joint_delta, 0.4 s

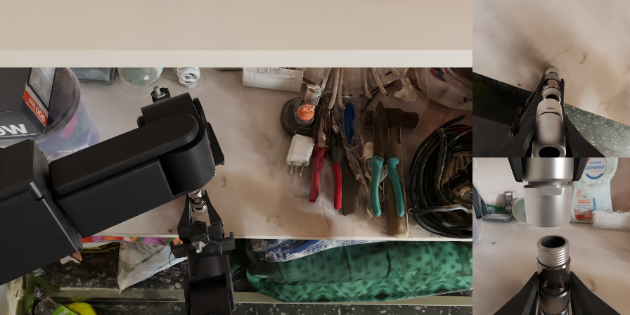R joints -8 4 29 -70 -12 -16 -16, 494 -70 46, 99 17 1, 17 -99 -1, 27. L joints 65 9 -79 57 82 85 -69, 494 -67 137, 2 1 -100, 37 -93 0, 25. Camera 241 -154 728, 44 2 -90, 1 -100 -2

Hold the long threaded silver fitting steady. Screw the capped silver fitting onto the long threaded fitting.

R500500500500500500500473 L483501508494499495511475
